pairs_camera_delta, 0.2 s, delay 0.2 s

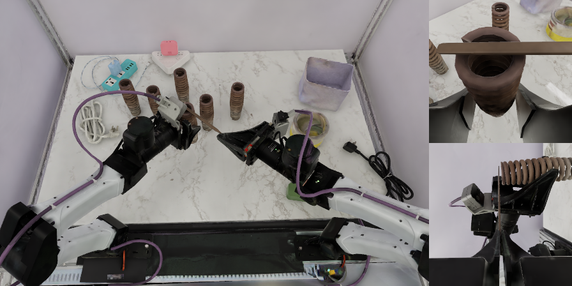R 25 -16 760, -75 -55 36, 4 51 86, 3. L -69 -56 882, 63 -56 53, 76 56 -32, 47. Camera 936, -1 -49 -87

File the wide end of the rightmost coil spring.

R: position x=+1 y=+21 z=+35 rotation rx=-3.9 ry=+4.3 rz=-2.8 grip=-3 | L: position x=+0 y=+1 z=+0 rotation rx=-0.3 ry=-0.2 rz=+0.0 grip=-45
